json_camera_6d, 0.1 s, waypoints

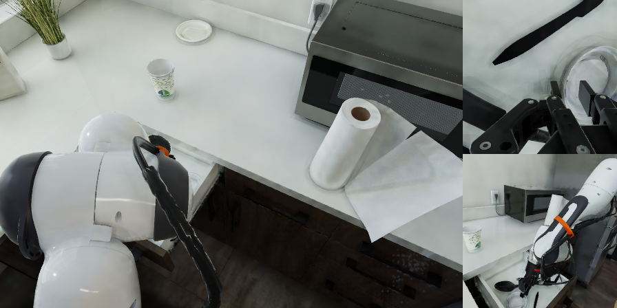R -303 123 1046, -36 41 83, -84 -53 -11, 27. Camera 799, 0 -58 -81
{"arm": {"position": [-0.303, 0.123, 1.046], "rotation": [-0.397, 0.742, -0.540, -0.843, -0.527, -0.105], "gripper": 0.027}}

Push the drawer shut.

{"arm": {"position": [-0.305, 0.122, 1.044], "rotation": [-0.384, 0.749, -0.539, -0.844, -0.522, -0.125], "gripper": 0.027}}
